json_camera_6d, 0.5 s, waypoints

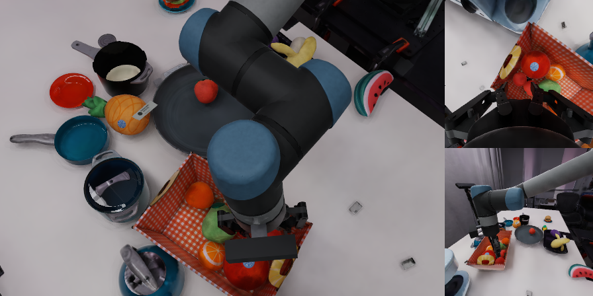R 75 139 646, 19 46 87, -98 13 15, 53. Camera 753, 0 -45 -89
{"arm": {"position": [0.075, 0.139, 0.646], "rotation": [0.041, 0.881, -0.471, -0.981, 0.125, 0.150], "gripper": 0.053}}

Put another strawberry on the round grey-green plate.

{"arm": {"position": [0.085, 0.166, 0.703], "rotation": [0.057, 0.877, -0.478, -0.979, 0.143, 0.147], "gripper": 0.054}}
